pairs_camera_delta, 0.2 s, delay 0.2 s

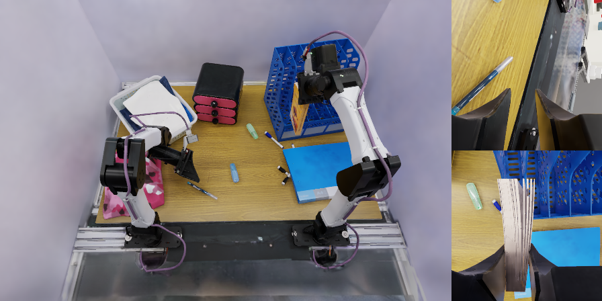R 272 -178 868, -5 -16 99, 99 -13 2, 22. L -109 101 936, 88 40 25, 26 2 -96, 30. Camera 962, 0 -49 -87

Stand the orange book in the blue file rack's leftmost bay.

R: position x=-8 y=-29 z=-11 rotation rx=+5.8 ry=-4.2 rz=-1.6 grip=-16 | L: position x=+0 y=+0 z=+0 rotation rx=-0.1 ry=+0.0 rz=+0.0 grip=-1
